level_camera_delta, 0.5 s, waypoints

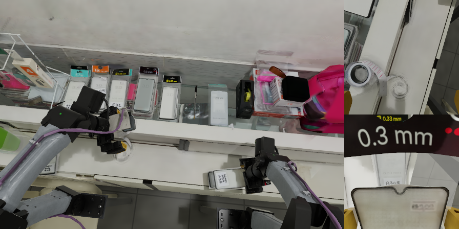R 305 898 78, -3 100 -8, 8 -7 -99, 74. L -164 730 213, 48 87 9, 21 -1 -98, 92. Camera 879, 1 93 36, 100 -1 0

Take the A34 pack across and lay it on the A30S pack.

R504609512507500498492 L500500500500500500501
